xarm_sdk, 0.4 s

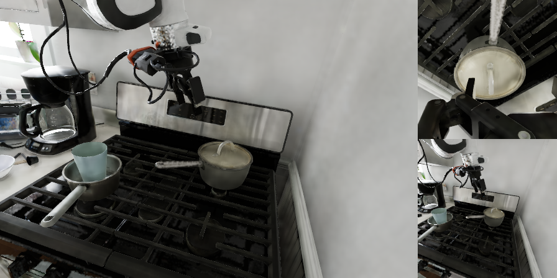R 611 -333 305, 28 -15 -95, 51 86 1, 88. Camera 123 -601 486, 83 34 -43, 42 -90 11
arm.set_servo_cartesian([610.5, -332.8, 305.0, 179.3, 18.4, 149.1])
arm.set_gripper_position(850)

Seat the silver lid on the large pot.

finish()
